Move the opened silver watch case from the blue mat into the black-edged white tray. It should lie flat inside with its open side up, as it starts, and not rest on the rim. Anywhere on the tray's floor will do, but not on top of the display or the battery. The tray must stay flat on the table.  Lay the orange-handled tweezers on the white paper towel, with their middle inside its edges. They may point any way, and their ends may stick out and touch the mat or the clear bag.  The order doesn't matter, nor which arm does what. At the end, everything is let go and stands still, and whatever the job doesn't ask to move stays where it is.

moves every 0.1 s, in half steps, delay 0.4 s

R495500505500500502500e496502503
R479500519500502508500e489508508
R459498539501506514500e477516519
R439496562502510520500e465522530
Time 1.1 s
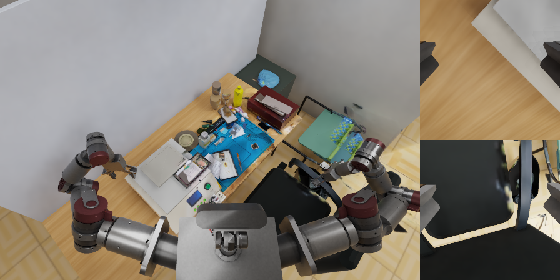C559 R627780364501596529578482560082e671736326 L391781362500600498600500503082e353734336

R425494579501512526500e453526537
R415494591502514530500e443530541
R409498601500516529500e432530545
R406504606498516527500e419526552
R402510608495516524500e411520552
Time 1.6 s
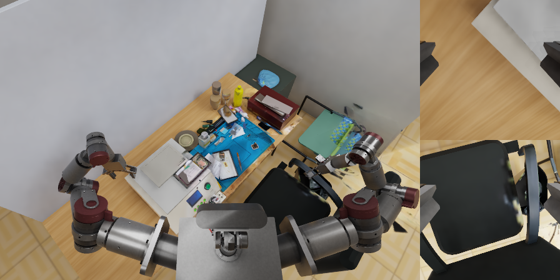C559 R616778377489595531585492553082e664739332 L391781362500600498600500503082e353734336

R401520603494516520500e404514551
R401530592492512512500e398508548
R402542580491508506500e395502543
R404548567492506500500e394496539
R413552553491504494500e396490532
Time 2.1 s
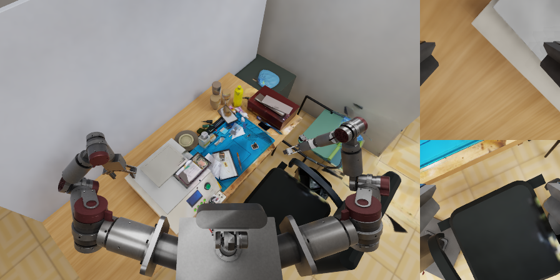C559 R594780405473591532592513538082e645745343 L391781362500600498600500503082e353734336

R420554537491500488500e401484525
R428550525495498485500e408484517
R438546515496496482500e419484511
R451540508496494482500e430484507
R462530504499494484500e444486504
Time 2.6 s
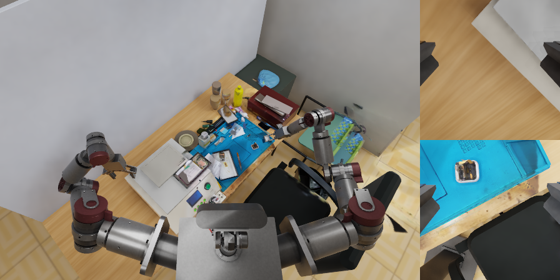C559 R573792423478594527594514530082e621744352 L391781362500600498600500503082e353734336

R471520500499494488500e459490500
R483514497499496494500e475496499
R491506496e489500498
R497504495
R499502496
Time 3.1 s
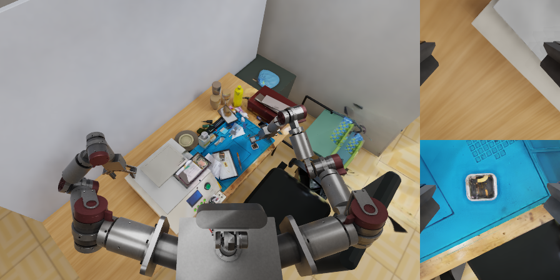C559 R563801426491596525594501533082e605740355 L391781362500600498600500503082e353734336

R497504496
R497504496
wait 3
R496510499500498500494
R494518499500498500494
R494524499500498500490
R494524499500498500493
R494524499500500500489
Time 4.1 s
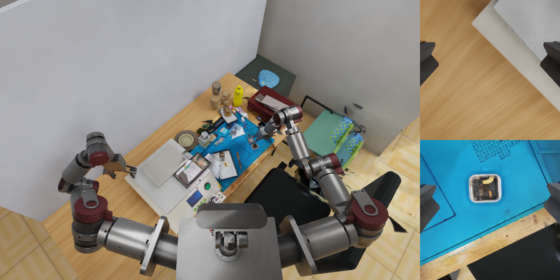C559 R562803426491597525594500534082e602740355 L391781362500600498600500503082e353734336

R496524499500500500492e483510487
R498524498500500500489e483512487
R497526496500500500493
R500528498500500498492
R500526500500500500495
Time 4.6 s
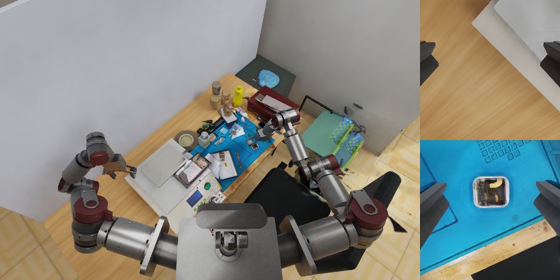C559 R561808427491596525594499535066e601741353 L391781362500600498600500503082e353734336

R500520498
R502518498
R500512500
R500508500e487500495
R500504500500500500474e487500497
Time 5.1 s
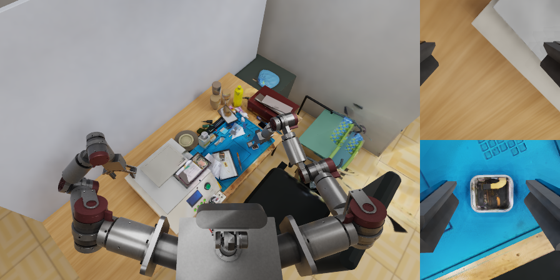C559 R560814426491596525594499535056e600744351 L391781362500600498600500503082e353734336

R498502498498500500474
R500500500500500500483
R500500500500500500491
R500502498500500498491
R500500500500500500491
